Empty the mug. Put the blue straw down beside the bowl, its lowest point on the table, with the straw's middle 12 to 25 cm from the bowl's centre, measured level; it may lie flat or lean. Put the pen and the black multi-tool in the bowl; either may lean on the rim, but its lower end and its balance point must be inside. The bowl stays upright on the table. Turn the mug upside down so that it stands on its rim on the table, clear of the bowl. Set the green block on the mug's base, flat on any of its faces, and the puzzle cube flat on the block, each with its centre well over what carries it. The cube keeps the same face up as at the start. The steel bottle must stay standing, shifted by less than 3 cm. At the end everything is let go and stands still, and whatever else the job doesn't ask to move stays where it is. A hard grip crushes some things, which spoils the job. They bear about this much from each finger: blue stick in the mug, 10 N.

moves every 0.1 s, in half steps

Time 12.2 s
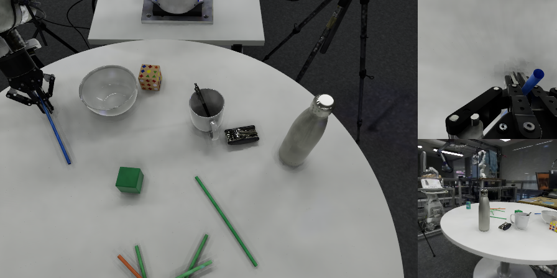C562 R392668362525587457587499550008e448526426

R499500498498500501519
R500500500498500501517
R503500500500500500508
hold
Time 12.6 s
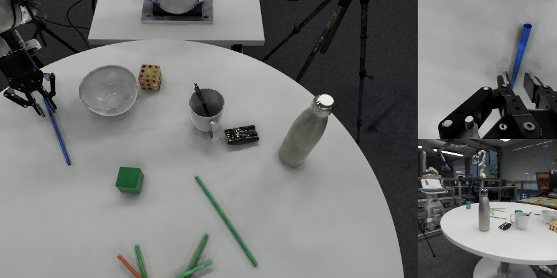C562 R392668361525587457587500550026e448526426

hold
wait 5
R500476500
R500454500
R498422501500500500510
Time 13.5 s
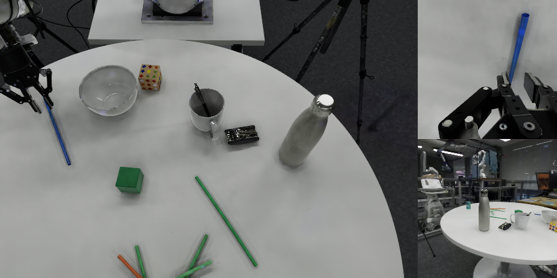C562 R392663361525587457587500549027e449524428

R502410503500500500510
R502406503500500500523
R504408502502500499514
R502410503502498499528
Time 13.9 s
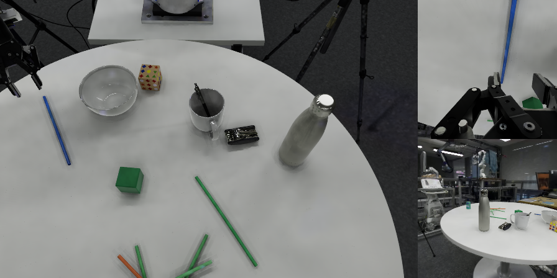C562 R392644361524587456587501549047e454514438

R502408503502498499518
R503408505500500497529
R503410505502500499523
R503450500500500500514
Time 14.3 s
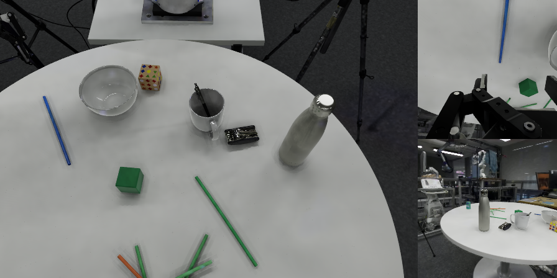C562 R392622361525587456587501550079e459507449

R503488500
R501514502
R499506498
R499496496
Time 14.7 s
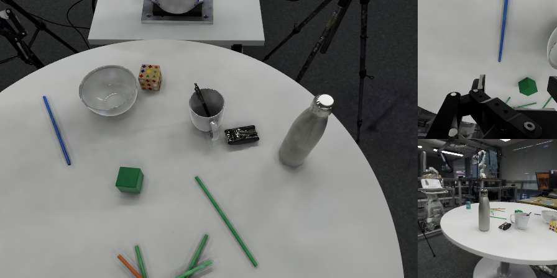C562 R392622362524587457587500550081e459506450

hold
hold
hold
hold
